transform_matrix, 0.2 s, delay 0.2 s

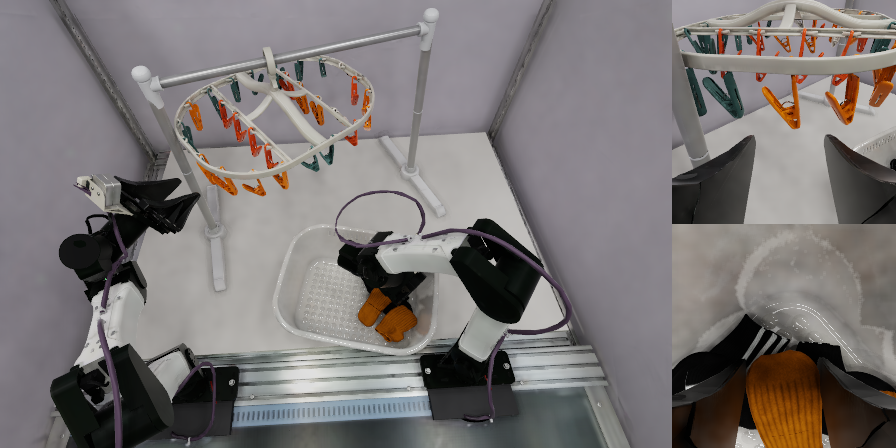R 214 -173 30, 37 -47 -80, -82 -56 -5, 53. L 297 269 343, 72 -65 25, -67 -74 2, 56. Camera -174 -26 881, 56 -1 -83, -5 -100 -3
right matrix: 0.423 -0.825 0.375 0.214 -0.678 -0.563 -0.473 -0.173 0.601 -0.054 -0.797 0.030; gripper: 0.053
left matrix: -0.168 -0.673 0.720 0.297 0.183 -0.739 -0.648 0.269 0.969 0.023 0.248 0.343; gripper: 0.056

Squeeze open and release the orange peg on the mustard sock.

right matrix: 0.428 -0.764 0.483 0.229 -0.630 -0.635 -0.447 -0.137 0.648 -0.113 -0.753 0.099; gripper: 0.012
left matrix: -0.169 -0.672 0.721 0.297 0.184 -0.740 -0.647 0.269 0.968 0.023 0.249 0.343
